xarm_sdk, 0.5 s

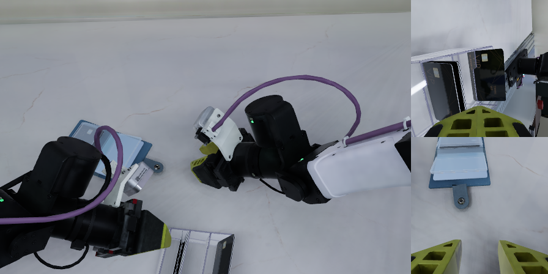R 317 -8 58, 40 74 -54, 88 -48 1, 32. L 146 49 104, -1 -82 -57, -21 -55 81, 0. Camera -98 -5 710, 58 -2 -82, -3 -100 0
right.set_servo_cartesian([317.2, -7.5, 58.0, 179.4, -57.0, 62.1])
right.set_gripper_position(282)
left.set_servo_cartesian([145.7, 48.6, 104.1, 125.2, -9.7, -7.6])
left.set_gripper_position(0)

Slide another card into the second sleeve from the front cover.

right.set_servo_cartesian([317.0, -7.5, 58.0, 179.4, -57.1, 62.0])
right.set_gripper_position(284)
left.set_servo_cartesian([144.0, 53.6, 96.3, 126.9, -6.4, -5.7])
